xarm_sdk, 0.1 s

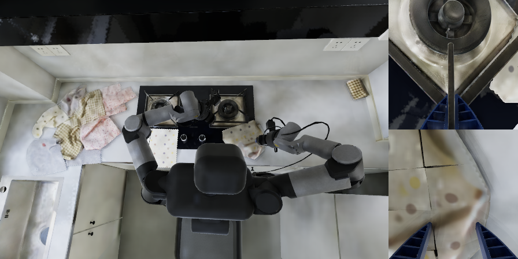R 266 -302 30, 15 13 -98, -7 -99 -14, 51. L 392 -15 102, 12 -40 -91, -68 -70 21, 5. Camera 0 4 1196, 28 7 -96, 3 -100 -7
right.set_servo_cartesian([265.6, -301.8, 30.1, -171.8, -8.3, -5.0])
right.set_gripper_position(425)
left.set_servo_cartesian([392.5, -15.3, 102.4, 166.8, -21.0, -39.4])
left.set_gripper_position(45)

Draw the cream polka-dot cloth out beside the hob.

right.set_servo_cartesian([266.7, -304.2, 29.2, -171.7, -7.8, -5.0])
right.set_gripper_position(78)
left.set_servo_cartesian([392.6, -15.3, 102.4, 166.7, -21.1, -39.5])
left.set_gripper_position(0)
